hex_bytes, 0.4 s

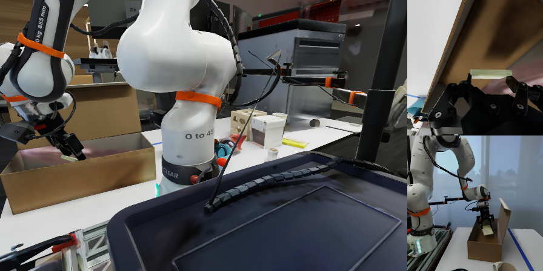R -419 278 635, 21 93 30, -86 2 51, 77. Camera 376, 0 31 95, 100 0 0

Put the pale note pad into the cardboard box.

8747FD9477F77F9802409
